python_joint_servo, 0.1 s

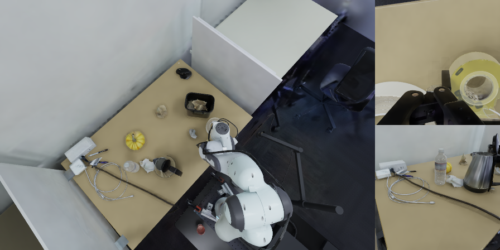R joints -8 -2 -31 -152 -1 150 -30, 326 -264 47, -1 1 -100, 16 99 1, 53. Camera 273 49 1300, 21 -22 -95, -75 -66 -1
arm.servo_j([-0.136, -0.040, -0.549, -2.658, -0.013, 2.625, -0.519])
arm.gripper.move(0.053)

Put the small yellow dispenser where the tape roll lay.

arm.servo_j([-0.149, -0.032, -0.567, -2.685, -0.007, 2.677, -0.542])
arm.gripper.move(0.013)
